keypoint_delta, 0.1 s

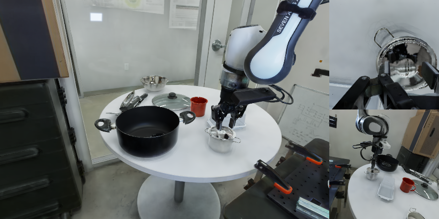R 234 350 559, 1 100 1, -95 1 -31, 47. Camera 446, 1 45 89, 100 -2 0

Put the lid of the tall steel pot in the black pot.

R494513505504499499495499498
